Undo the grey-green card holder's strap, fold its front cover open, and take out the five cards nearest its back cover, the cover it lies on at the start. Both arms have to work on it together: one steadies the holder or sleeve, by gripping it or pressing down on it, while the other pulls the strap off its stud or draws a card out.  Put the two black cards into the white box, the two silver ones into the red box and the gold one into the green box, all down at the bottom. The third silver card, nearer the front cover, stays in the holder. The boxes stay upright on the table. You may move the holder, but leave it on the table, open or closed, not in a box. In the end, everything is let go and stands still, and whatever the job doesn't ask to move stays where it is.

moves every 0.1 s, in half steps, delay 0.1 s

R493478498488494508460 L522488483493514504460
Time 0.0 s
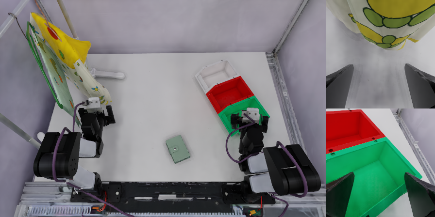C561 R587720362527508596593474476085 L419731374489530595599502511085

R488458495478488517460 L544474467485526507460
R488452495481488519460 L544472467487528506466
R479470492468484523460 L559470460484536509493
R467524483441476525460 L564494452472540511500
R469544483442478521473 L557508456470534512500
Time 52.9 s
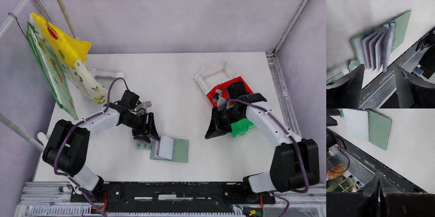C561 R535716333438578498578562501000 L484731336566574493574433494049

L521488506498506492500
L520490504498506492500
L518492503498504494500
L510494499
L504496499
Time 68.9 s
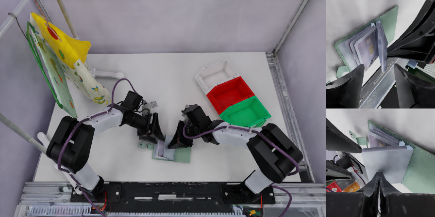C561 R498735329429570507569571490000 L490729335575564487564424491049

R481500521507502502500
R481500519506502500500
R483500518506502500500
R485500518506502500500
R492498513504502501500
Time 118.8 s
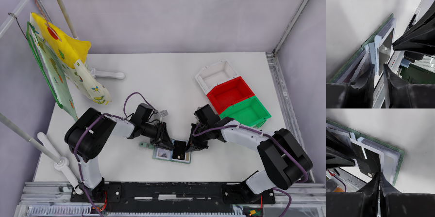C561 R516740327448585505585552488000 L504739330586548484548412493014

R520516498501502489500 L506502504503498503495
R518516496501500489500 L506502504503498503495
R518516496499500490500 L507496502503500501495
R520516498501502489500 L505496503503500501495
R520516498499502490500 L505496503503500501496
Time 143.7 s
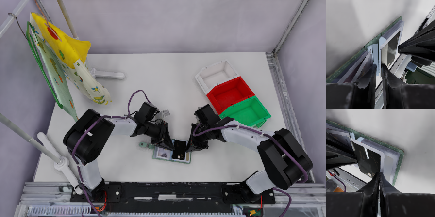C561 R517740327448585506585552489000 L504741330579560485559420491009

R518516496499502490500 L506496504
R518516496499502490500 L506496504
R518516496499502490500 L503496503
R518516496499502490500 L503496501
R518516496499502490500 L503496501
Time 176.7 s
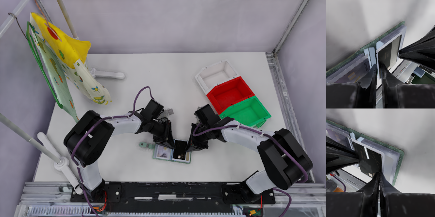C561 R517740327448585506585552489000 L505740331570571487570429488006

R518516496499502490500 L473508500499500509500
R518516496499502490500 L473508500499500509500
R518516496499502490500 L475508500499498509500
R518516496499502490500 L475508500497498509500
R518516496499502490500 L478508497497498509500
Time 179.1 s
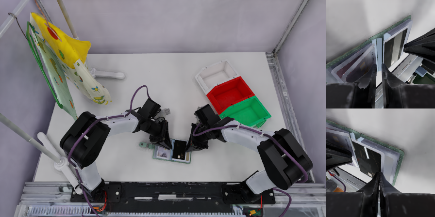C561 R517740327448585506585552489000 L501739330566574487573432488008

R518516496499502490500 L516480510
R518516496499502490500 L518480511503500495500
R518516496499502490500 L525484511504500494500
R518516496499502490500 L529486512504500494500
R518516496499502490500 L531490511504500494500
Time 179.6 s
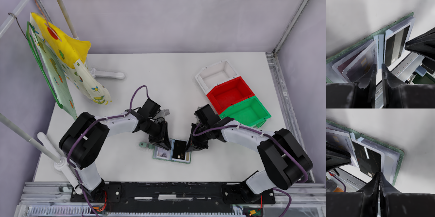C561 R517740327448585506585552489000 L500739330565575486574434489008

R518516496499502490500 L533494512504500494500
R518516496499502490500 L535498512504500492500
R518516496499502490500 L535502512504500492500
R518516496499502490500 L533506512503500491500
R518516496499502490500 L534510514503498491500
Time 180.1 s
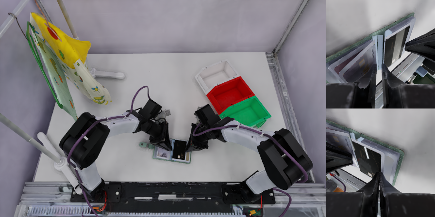C561 R517740327448585506585552489000 L501740329564575486575434489008

R518516496499502490500 L530506515503498491500
R518516496499502490500 L528506516503498491500
R518516496499502490500 L528504516506500492500
R518516496499502490500 L528504516506500492500
R518516496499502490500 L528504514506500492500
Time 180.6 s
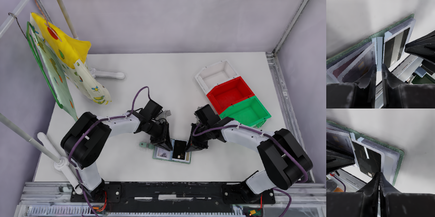C561 R517740327448585506585552489000 L501740329564575486575434490008

R518516496499502490500 L526504515506500492500
R518516496499502490500 L524504515506500492500
R518516496499502490500 L518500515504500494500
R518516496499502490500 L516500516504500494500
R518516496499502490500 L516500516504500494500
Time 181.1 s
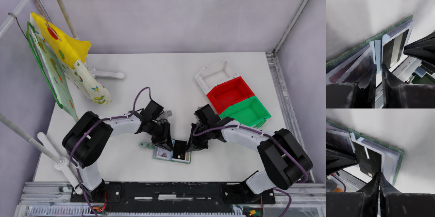C561 R517740327448585506585552489000 L503741329565574486574433490008

R518516496499502490500 L516500516504500494500
R518516496499502490500 L516500516505500496500
R518516496499502490500 L516500516505500496500
R518516496499502490500 L516500516507498496500
R518516496499502490500 L514500517507498496500
R518516496499502490500 L513500515507498496500
R518516496499502490500 L514500517507498496500
R518516496499502490500 L514500517507498496500
R518516496499502490500 L507498517507498496500
R518516496499502490500 L501494516507500496500
R518516496499502490500 L495492518507500496500
R518516496499502490500 L491490518507500496500
R518516496499502490500 L494480514505500490505
R518516496499502490500 L496468514503500484505
R518516496499502490500 L498470513503500484500
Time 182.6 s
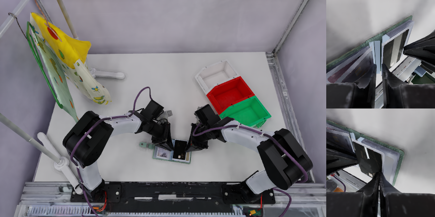C561 R517740327448585506585552489000 L503741329566574485573432490010

R518516496499502490500 L495472512504500486500
R518516496499502490500 L497474511505500488500
R518516496499502490500 L497476509505500490500
R518516496499502490500 L499478511505500490500
R518516496499502490500 L503482510505500490500
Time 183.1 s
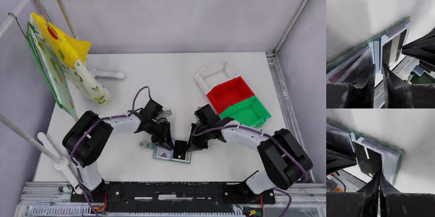C561 R517740327448585506585552489000 L503740330567572485572431490012

R518516496499502490500 L507486508505500490500
R518516496499502490500 L510488505506500492500
R518516496499502490500 L508488506506500492500
R518516496499502490500 L508488506504500492500
R518516496499502490500 L508488504504500492500
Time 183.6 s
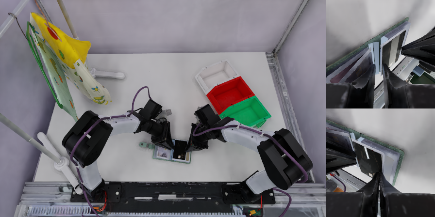C561 R517740327448585506585552489000 L503740330568572486571430490012

R518516496499502490500 L508488504502500493500
R518516496499502490500 L508488504502500493500
R518516496499502490500 L505488503503500495500
R518516496499502490500 L505488503
R518516496499502490500 L505488503
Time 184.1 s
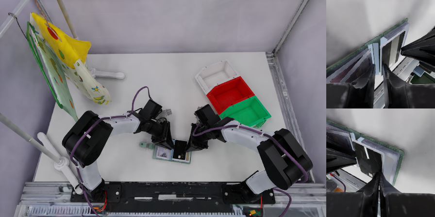C561 R517740327448585506585552489000 L503740331569571487570430489012

R520516496499502490500 L505488503
R518516496499502490500 L504488501
R518516496499502490500 L504488501
R518516496499502490500 L504488501
R518516496499502490500 L504490501
R518516496499502490500 L504492501
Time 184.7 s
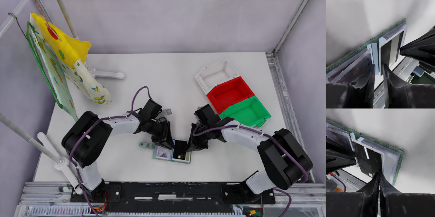C561 R517740327448585506585552489000 L503740331569571487570429489012

R518516496499502490500 L504494501
R518516496499502490500 L502496499
R518516496499502490500 L502496499
R518516496499502490500 L502496499
R518516496499502490500 L502496499
R518516496499502490500 L502496499
R518516496499502490500 L502496499
R518516496499502490500
R518516496499502490500
R518516496499502490500
R518516496499502490500 L504502499
R518516496499502490500 L506504500
R518516496499502490500 L508508499
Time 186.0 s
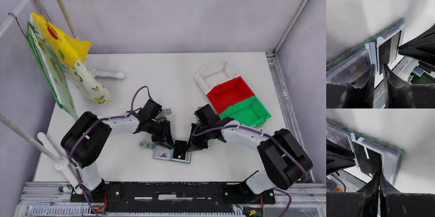C561 R517740327448585506585552489000 L504739331570570487569429489012

R518516496499502490500 L510512499
R518516496499502490500 L508512498
R518516496499502490500 L506512498
R518516496499502490500 L503514497
R518516496499502490500 L503514495
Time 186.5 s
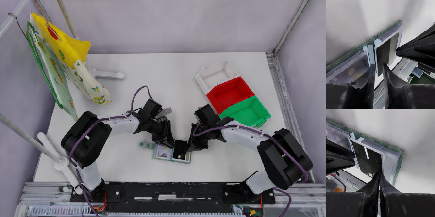C561 R517740327448585506585552489000 L504738332571570489569428488012

R518516496499502490500 L503514495
R518516496499502490500 L503514495
R520516496499502490500 L501514496
R518516496499502490500 L501512496
R518516496499502490500 L499506498
R518516496499502490500
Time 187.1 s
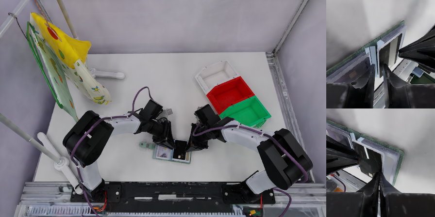C561 R517740327448585506585552489000 L505740331570570487569429489012

R518516496499502490500
R518516496499502490500
R518516496499502490500
R518516496499502490500
R518516496499502490500
R518516496499502490500 L500500500500500500495
R518516496499502490500 L500500500500500500495
R518516496499502490500 L500500500500500500495
R518516496499502490500 L500500500500500500495
R518516496499502490500 L500500500500500500495
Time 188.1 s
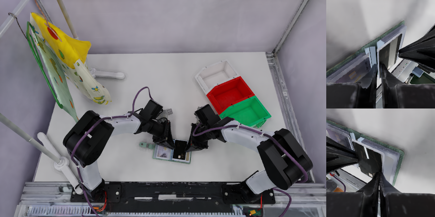C561 R517740327448585506585552489000 L505740331570570487569428489005

R518516496499502490500
R518516496499502490500
R518516496499502490500
R518516496499502490500
R518516496499502490500 L500500500500500500509
R518516496499502490500
R518516496499502490500
R518516496499502490500
R518516496499502490500
R518516496499502490500
R520516496499502490500
R518516496499502490500
R518516496499502490500 L498502501
R518516496499502490500 L496502501
R518516496499502490500 L494502502
R518516496499502490500 L494502502
R518516496499502490500 L492502502
R518516496499502490500 L490502501
R518516496499502490500 L490502501
R518516496499502490500 L489504499
R518516496499502490500 L487504500
R520516496499502490500 L485504500
R518516496499502490500 L485504500
R520516496499502490500 L485504500
R518516496499502490500 L487504500
R518516496499502490500 L487504500
R518516496499502490500 L487504500
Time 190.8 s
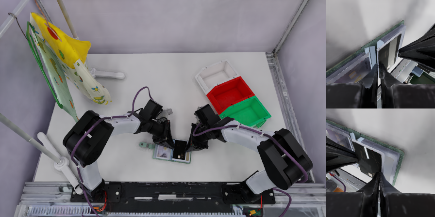C561 R517740327448585506585552489000 L505740331571569487568428489003

R518516496499502490500 L487504500
R518516496499502490500 L489504499
R518516496499502490500 L493504498
R518516496499502490500 L497502497
R518516496499502490500
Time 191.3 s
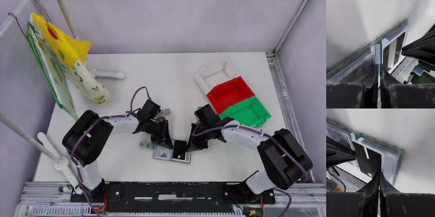C561 R517740327448585506585552489000 L503741331571569487568428489001

R518516496499502490500
R520516496499502490500 L504498499
R518516496499502490500 L504498499
R518516496499502490500 L502498499
R518516496499502490500
R520516496499502490500
R520516496499502490500
R518516496499502490500
R518516496499502490500 L494490502500500494500
R520516496499502490500 L489484504500500485500
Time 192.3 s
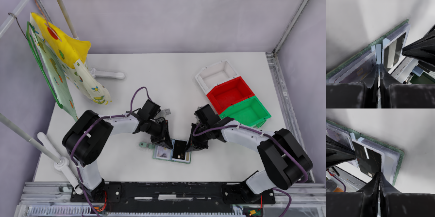C561 R517740327448585506585552489000 L503741331571569487569428490001

R520516496499502490500 L492480501497500470510
R520516496499502490500 L496476499495502453510
R518516496499502490500 L500480500497502459508
R518516496499502490500 L504484501498504469500
R518516496499502490500 L509488501502504480500
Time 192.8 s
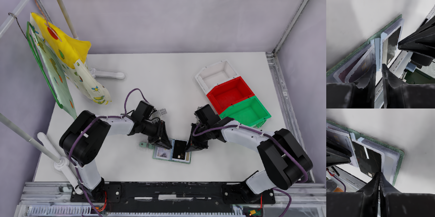C561 R517740327448585506585552489000 L501739331579560486559420493010

R518516496499502490500 L509488501501504483500
R520516496499502490500 L510494499499504484500
R520516496499502490500 L513498496498504482500
R518516496499502490500 L516502497496504482500
R518516496499502490500 L518506496497504484500
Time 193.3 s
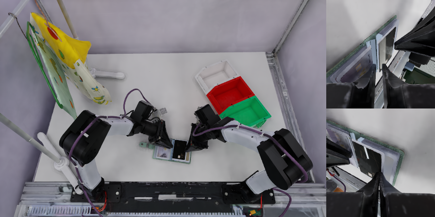C561 R517740327448585506585552489000 L502738331582556487555417492010

R518516496499502490500 L516502497498504486500
R518516496499502490500 L511498496498504488500
R520516496499502490500 L508496493499504490500
R520516496499502490500 L508498491499504492500
R518516496499502490500 L508500491499504492500
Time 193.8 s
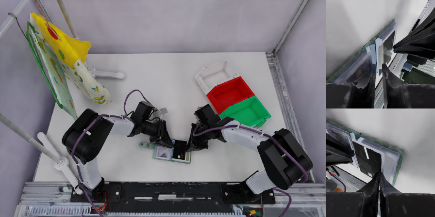C561 R517740327448585506585552489000 L503739332583554487553416492010

R518516496499502490500 L506498492499504492500
R518516496499502490500 L504498494499504492500
R518516496499502490500 L503500495498504494500
R520516496499502490500 L503500497
R520516496499502490500
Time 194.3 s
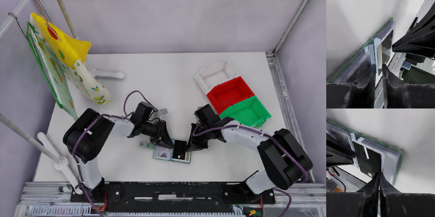C561 R517740327448585506585552489000 L504739331585550486550414492010

R518516496499502490500
R518516496499502490500
R520516496499502490500
R518516496499502490500
R518516496499502490500
R518516496499502490500 L503502501
R518516496499502490500 L504504501
R520516496499502490500 L507506502
R518516496499502490500 L509508501
R518516496499502490500 L509506501
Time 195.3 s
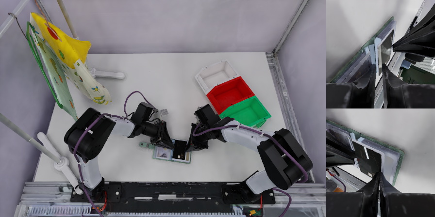C561 R517740327448585506585552489000 L504739331585550485549413493010

R518516496499502490500 L508502504
R518516496499502490500 L504502505
R520516496499502490500 L504502505
R520516496499502490500 L504500505
R518516496499502490500 L504500505
R518516496499502490500 L501500504
R518516496499502490500 L501500504
R518516496499502490500 L502500506
R518516496499502490500 L501500504
R518516496499502490500 L501502504
R518516496499502490500 L501500504
R520516496499502490500 L501500504
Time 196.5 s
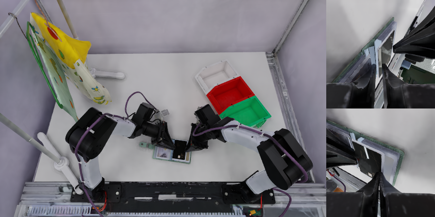C561 R517740327448585506585552489000 L505740331585550485549413492010

R518516496499502490500
R518516496499502490500
R518516496499502490500 L501500504501500502495
R518516496499502490500 L501500502501500502495
R520516496499502490500 L501500502500500500495
R520516496499502490500
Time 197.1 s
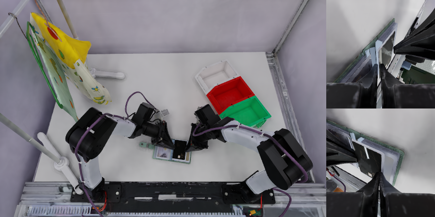C561 R517740327448585506585552489000 L505740331585550485550414493004

R520516496499502490500
R518516496499502490500
R518516496499502490500 L501498502500500500508
R518516496499502490500
R520516496499502490500
R520516496499502490500
R518516496499502490500
R518516496499502490500
R518516496499502490500 L498498501
R518516496499502490500
R518516496499502490500 L494498502
R518516496499502490500 L494498500
R520516496499502490500 L492496501
R520516496499502490500 L491496499
R520516496499502490500 L489496499
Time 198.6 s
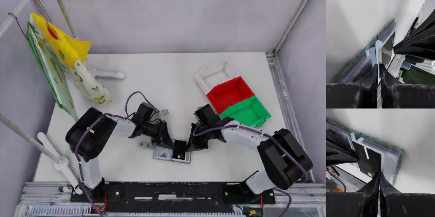C561 R517740327448585506585552489000 L505740331585551485550414493003

R518516496499502490500 L487496500
R518516496499502490500 L487496500
R518516496499502490500 L487496500
R520516496499502490500 L489496499
R520516496499502490500 L489496499
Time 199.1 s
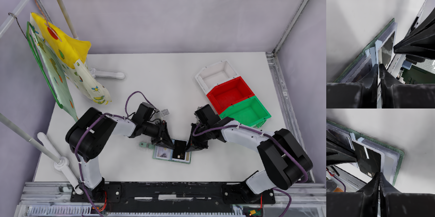C561 R517740327448585506585552489000 L504740331585550485550414492003

R518516496499502490500 L489496499
R518516496499502490500 L491496499
R518516496499502490500 L493496498
R518516496499502490500 L495496497
R520516496499502490500 L499498496
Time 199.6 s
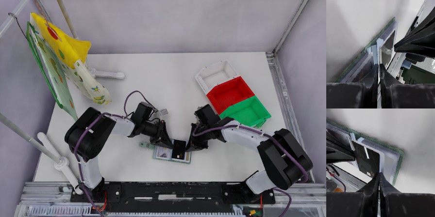C561 R517740327448585506585552489000 L503740332585550485550414492002

R520516496499502490500 L502498493500500500508
R518516496499502490500 L502500493
R520516496498502488500 L502502493
R518516496499502490500 L502504493
R518516496499502490500 L502504493
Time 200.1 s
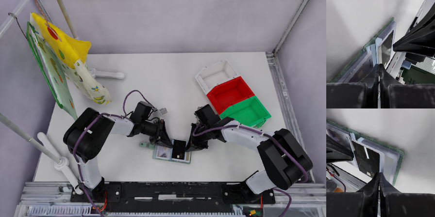C561 R517740327448585506585552489000 L503739332585550485550414492000

R520516496499502490500 L501504496
R520516496499502490500 L501504496
R518516496499502490500
R520516496498502488500
R520516496499502490500
R520516496499502490500
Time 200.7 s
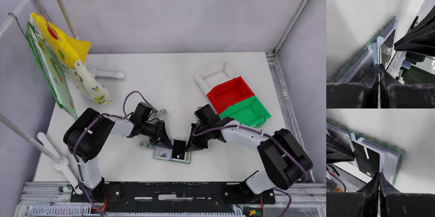C561 R517740327448585506585552489000 L503739331585550485550414493000

R518516496499502490500
R518516496499502490500
R520516496499502490500
R520516496499502490500 L500500500500502500514
R520516496498502488500 L500500500500500500512
R520516496499502490500 L500500500500500500509
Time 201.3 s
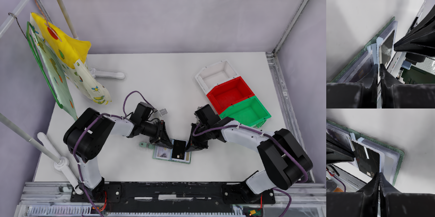C561 R517740327448585506585552489000 L503739331585550486550413492007

R518516496499502490500
R520516496499502490500
R518516496499502490500
R520516496499502490500
R520516496499502490500
R518516496499502490500
R518516496499502490500
R520516496499502490500 L502504499
R520516496499502490500 L506506498
R520516496498502488500 L508508499
R517516494499502490500 L510510499
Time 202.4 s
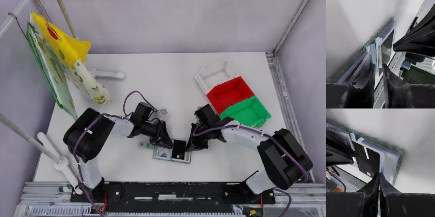C561 R517740327448585506585552489000 L503739331585550486550413492012

R520516496499502490500 L510508499
R520516496499502490500 L508508499
R520516496499502490500 L504508501
R519516494498502488500 L504508501
R518516496499502490500 L504508501
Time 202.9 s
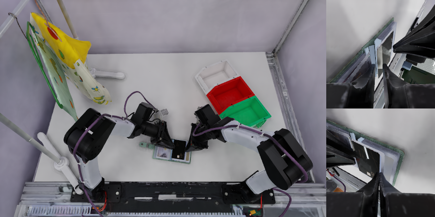C561 R517740327448585506585552489000 L504739331585551486550414492012

R520516496499502490500 L504508501
R520516496499502490500 L502508499
R520516496499502490500 L502506499
R519516494499502490500 L500504500
R519516494498502488500 L499504498
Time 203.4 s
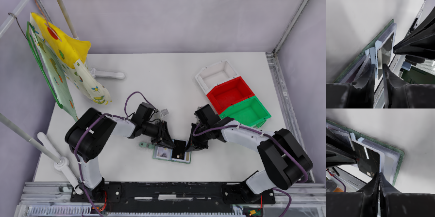C561 R517740327448585506585552489000 L505740331585550486549413492012

R520516496498502488500 L499504498
R520516496498502488500
R520516496499502490500
R518516496499502490500
R520516496498502488500
R520516496498502488500
R518516496499502490500
R520516496499502490500
R520516496499502490500 L497502499499502503495
R520516496498502488500 L497502499501502502495
R519516494498502488500 L498502501501500502495
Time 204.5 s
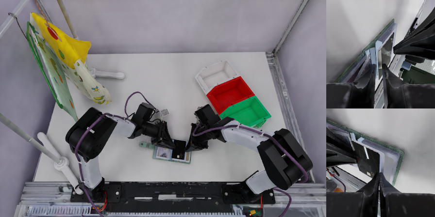C561 R517740327448585506585552489000 L505740331585550485549413493008

R520516496499502490500 L499500503501500502495
R518516496499502490500
R520516496498502488500
R520516496498502488500
R520516496499502490500
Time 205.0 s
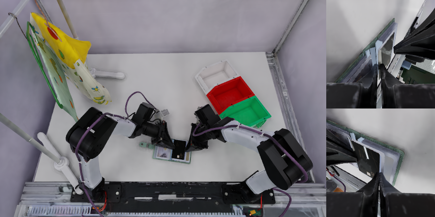C561 R517740327448585506585552489000 L505740331585550485549413492004

R520516496499502490500 L498500501500498500508
R520516496499502490500
R520516496498502488500
R519516494498502488500
R520516496499502490500
R520516496499502490500
R520516496498502488500 L496498499
R517516494498502488500 L492496501
R520516496499502490500 L487494500
R520516496499502490500 L483494499
R520516496499502490500 L479492500
R518516496499502490500 L475490502
R518516496499502490500 L473488502
R520516496498502488500 L473488502
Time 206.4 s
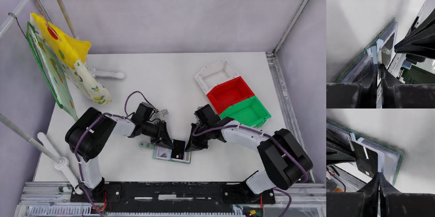C561 R517740327448585506585552489000 L504740331585551485550414492004

R520516496499502490500 L477488501
R520516496498502488500 L483488499
R520516496498502488500 L489488497
R520516496498502488500 L489490497
R520516496499502490500 L489490497
